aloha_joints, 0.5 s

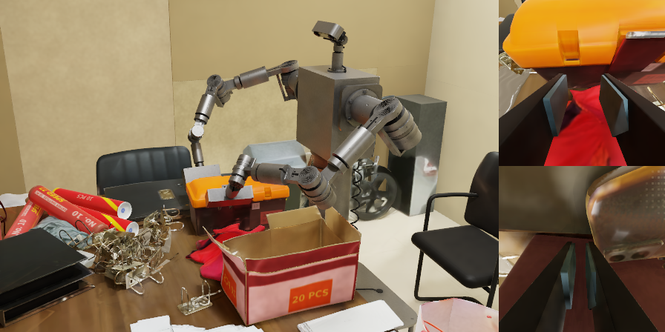R joints -20 69 142 61 148 -30 -94, 434 -232 56, -2 53 -85, -100 -5 -1, 9. L joints -140 -84 166 -66 -94 46 61, 435 19 154, -10 -78 -62, -99 12 0, 33. Camera 942 1680 934, -32 -88 -34, -94 34 0
[-2.437, -1.470, 2.893, -1.149, -1.636, 0.801, 1.056, 0.40, -0.348, 1.197, 2.474, 1.061, 2.584, -0.521, -1.633, 0.11]

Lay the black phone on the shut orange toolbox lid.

[-2.437, -1.470, 2.893, -1.149, -1.636, 0.801, 1.056, 0.40, -0.341, 1.171, 2.473, 1.142, 2.514, -0.482, -1.561, 0.09]
